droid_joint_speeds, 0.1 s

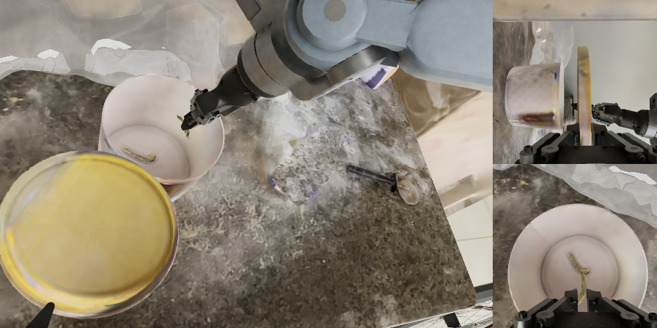R joints 58 64 -95 98 157 -40 38, 503 -36 167, 18 15 -97, 44 -90 -6, 10. L joints 132 -61 -44 -131 -104 19 32, 263 163 181, 84 -54 1, 0 0 100, 14. Camera 162 200 708, 41 -46 -79, -21 -89 41

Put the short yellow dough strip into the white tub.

[-0.21, 0.29, -0.20, -0.23, -0.18, 0.19, -0.25, 1.00, 0.00, 0.00, 0.00, 0.00, 0.00, 0.00, 0.00, 1.00]
